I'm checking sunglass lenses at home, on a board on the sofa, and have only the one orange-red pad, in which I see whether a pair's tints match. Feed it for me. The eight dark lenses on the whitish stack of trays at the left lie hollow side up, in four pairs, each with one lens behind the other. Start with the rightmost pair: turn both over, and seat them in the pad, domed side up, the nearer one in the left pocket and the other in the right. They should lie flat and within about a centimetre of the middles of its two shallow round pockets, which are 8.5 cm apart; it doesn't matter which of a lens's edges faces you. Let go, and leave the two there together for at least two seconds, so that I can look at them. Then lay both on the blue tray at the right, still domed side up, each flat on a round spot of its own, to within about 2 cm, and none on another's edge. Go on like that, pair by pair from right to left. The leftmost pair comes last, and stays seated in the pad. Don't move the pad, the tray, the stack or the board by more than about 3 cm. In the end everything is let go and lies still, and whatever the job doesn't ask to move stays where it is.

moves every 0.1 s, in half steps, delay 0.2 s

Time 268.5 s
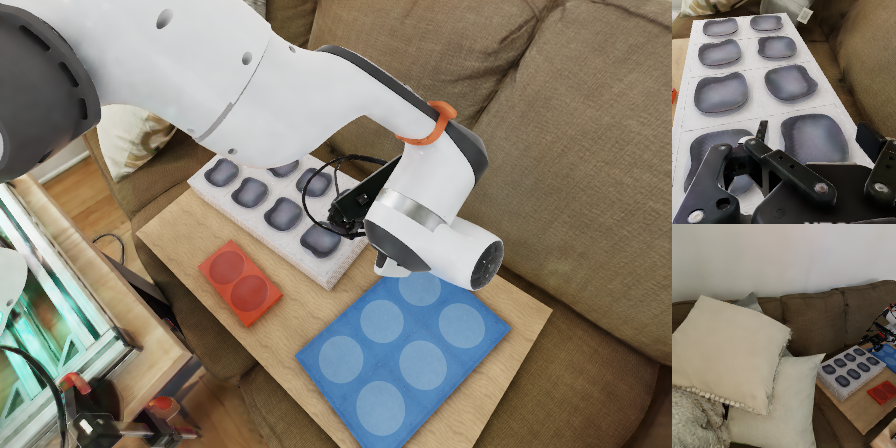C559 R488648353447550568579501561087e437532305

R503502501
hold
hold
hold
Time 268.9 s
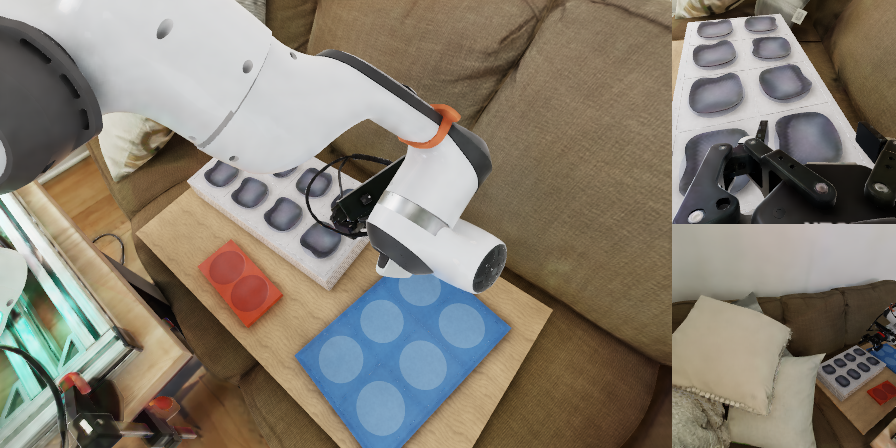C559 R490648353448549570580501560087e437533304

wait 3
R501512504
R501524509
R501536509
R501546504
R501550502
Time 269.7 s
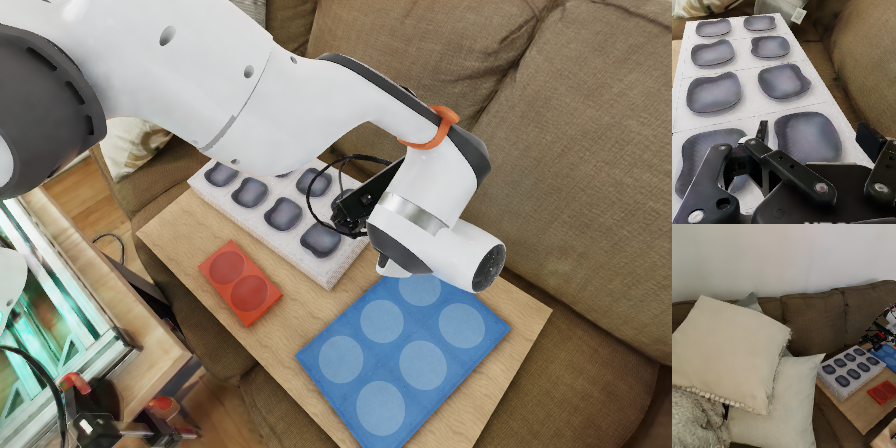C559 R489651354447549569580501560087e437536304

R504550499
R506536498
R509522499
R509510499e494528485
